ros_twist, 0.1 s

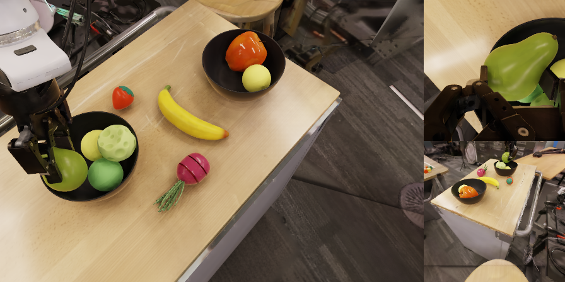R 577 -202 104, 29 -28 -92, -65 65 -40, 60. Camera 879 -195 553, -30 35 -89, 76 65 0

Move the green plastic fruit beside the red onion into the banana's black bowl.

twist: {linear: {x: 0.008, y: 0.035, z: 0.072}, angular: {x: 0.00, y: 0.00, z: 0.00}}
gripper: {position: 0.020}
